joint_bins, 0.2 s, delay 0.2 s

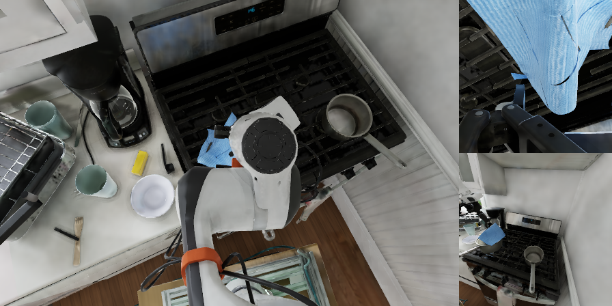R joints -13 -43 1 -163 1 147 8, 410 -86 277, 44 -9 -89, 33 94 7, 77. Camera 152 30 894, 33 -11 -94, -24 -97 2

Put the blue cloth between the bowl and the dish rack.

128 136 128 128 128 136 128 225
